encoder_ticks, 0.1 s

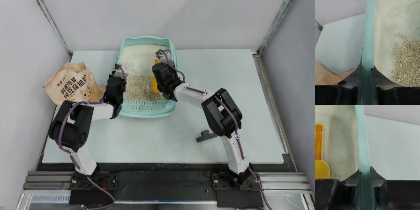R joints 39 125 91 8 50 0, 511 -51 137, 93 -22 -28, -12 -93 34, 10. L joints -18 102 45 45 -25 16, 472 238 131, 98 13 -18, 6 -93 -35, 11. Camera -174 5 949, 51 3 -86, 1 -100 -3
2493,3466,3080,2136,2617,2051,10,1842,3209,2562,2561,1765,2234,11

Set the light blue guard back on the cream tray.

2495,3468,3077,2125,2620,2046,0,1842,3215,2561,2556,1769,2243,0
